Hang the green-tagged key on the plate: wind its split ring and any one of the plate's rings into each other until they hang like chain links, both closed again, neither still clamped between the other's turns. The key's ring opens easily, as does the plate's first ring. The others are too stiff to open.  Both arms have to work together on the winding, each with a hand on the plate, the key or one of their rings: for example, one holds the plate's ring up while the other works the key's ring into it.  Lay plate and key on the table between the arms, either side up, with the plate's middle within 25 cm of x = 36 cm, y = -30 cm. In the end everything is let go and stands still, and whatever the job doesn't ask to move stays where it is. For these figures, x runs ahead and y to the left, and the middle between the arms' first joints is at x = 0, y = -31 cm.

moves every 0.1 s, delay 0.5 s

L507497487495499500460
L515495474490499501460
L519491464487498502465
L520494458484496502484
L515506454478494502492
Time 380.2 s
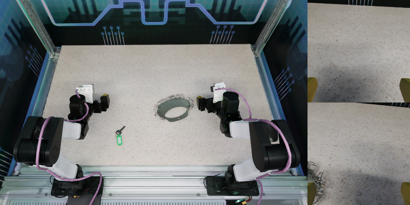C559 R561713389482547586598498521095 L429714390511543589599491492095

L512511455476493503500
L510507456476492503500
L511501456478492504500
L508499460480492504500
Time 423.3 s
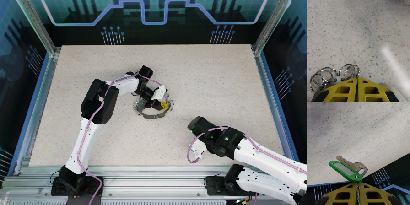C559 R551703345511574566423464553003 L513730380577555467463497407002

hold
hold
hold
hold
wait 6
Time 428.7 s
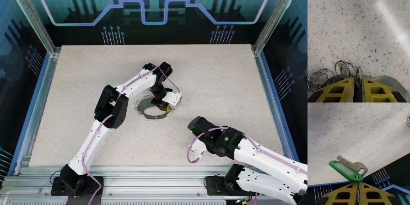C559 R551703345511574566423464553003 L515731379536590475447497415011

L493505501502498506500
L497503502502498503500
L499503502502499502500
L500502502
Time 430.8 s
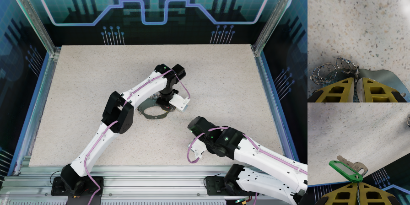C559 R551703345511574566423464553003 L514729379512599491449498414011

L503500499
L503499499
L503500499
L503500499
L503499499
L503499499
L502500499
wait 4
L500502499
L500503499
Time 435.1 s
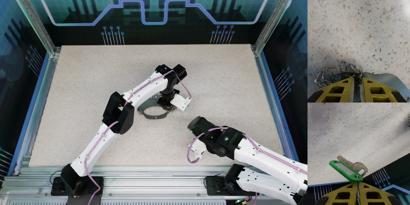C559 R551703345511574566423464553003 L516729379513599492449500414011

hold
hold
hold
hold
L500500499500500500489
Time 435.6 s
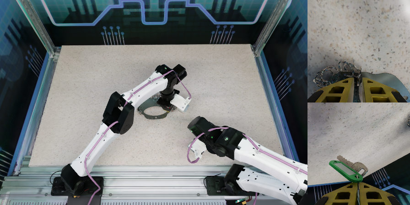C559 R551703345511574566423464553003 L516729379513599491449499414011

L500500499500500500489
hold
hold
hold
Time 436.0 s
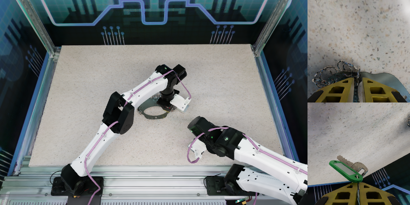C559 R551703345511574566423464553003 L515729379512599491449499414011

hold
hold
hold
hold
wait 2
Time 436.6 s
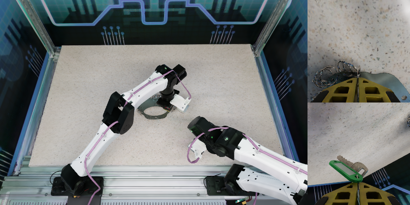C559 R551703345511574566423464553003 L515729379512599491449498414003

hold
hold
hold
hold
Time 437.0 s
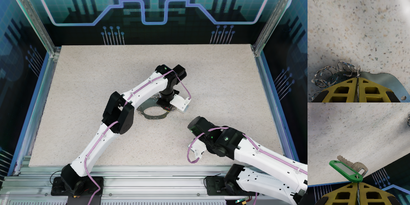C559 R551703345511574566423464553003 L515729378512599490449498414003

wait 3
L500500501497500493498
L500500500492500486498
L501500500489500480498
L503500505488500476498
L504500507488501474498
L505499506488502473498
L506499505489503473498
L506499505489503473498
L506499504490503473498
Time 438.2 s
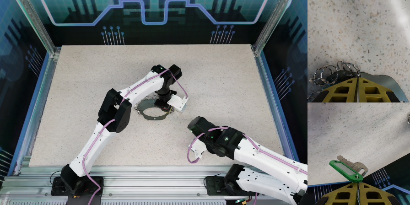C559 R551703345511574566423464553003 L514730377523596483451496413003

L507499504489503472498
L507500502488502471498
L507502502486502470498
L506507499485502470498
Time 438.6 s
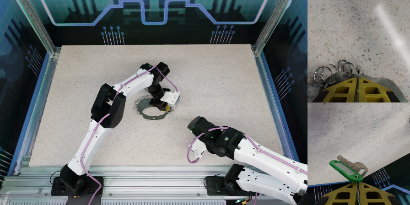C559 R551703345511574566423464553003 L513730377544585470452494413003

L506509498484502470498
L506506498488502477498
L505503499493502483498
L505500500496501489498
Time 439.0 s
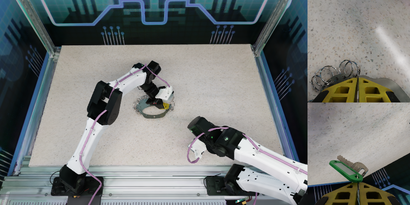C559 R551703345511574566423464553003 L513728379561570463451497413003

L504499501498501491498
L504500502498501493498
L503501502498500494498
L502501503498500495498
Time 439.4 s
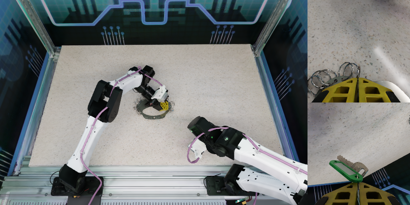C559 R551703345511574566423464553003 L513731378573551455449496414003

L501501502498500497498
L500501502
hold
hold
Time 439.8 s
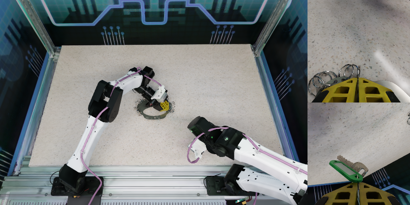C559 R551703345511574566423464553003 L514730378575546454448498414003

hold
hold
hold
hold
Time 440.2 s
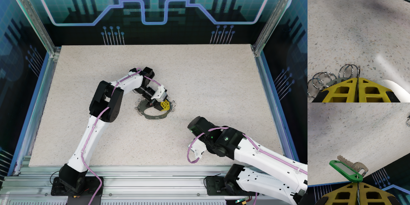C559 R551703345511574566423464553003 L515731379577543453448500414003

hold
hold
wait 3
R485501501500501503498
R470502501500501506498
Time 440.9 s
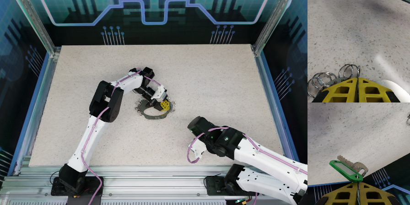C559 R551703345511574566423464553003 L514731378577543453448499414003

R457501502502502509498
R452498507504504513498
R450495510506506516498
R450492512507507517498
R449495513507506516498
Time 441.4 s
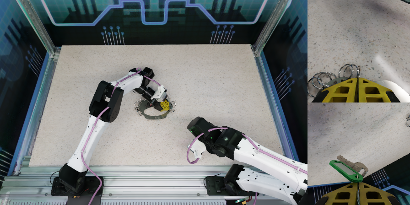C559 R549704344510575566423465553003 L514731378577543453448499414003

R449498514507506516498
R449499515506505516498
R450502518506505513498
R451504522506504511498
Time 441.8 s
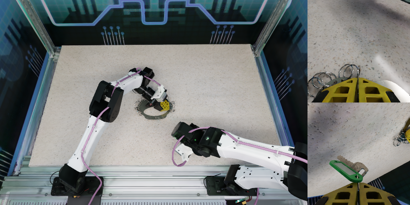C559 R536708343506577563423463552003 L514731378577543453448499414003

R452506524505504509498
R466509523505503508498
R479511522505503507498
R490513523505503506498
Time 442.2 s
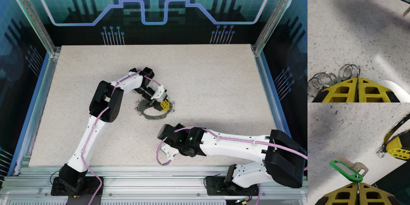C559 R523712345501577564428456553003 L514731378577543453448499414003

R497517524504502504498
R503521526503502502498
R504522526
R502518526
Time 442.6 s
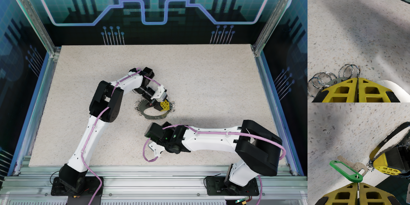C559 R512717350499576565430453554003 L514731378577543453448499414003

R501514524
R500510520
R499508514
R499508511
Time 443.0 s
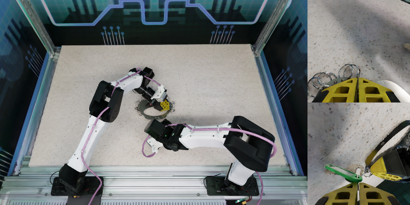C559 R511722356498574567433449554003 L514731378577543453448499414003

R500508510
R502507512
R502507512
R502507512
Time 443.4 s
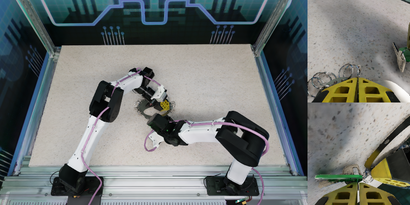C559 R512725362499573568434448554003 L514731378577543453448499414003

R501507512
R500506509
R499506506
R499506504
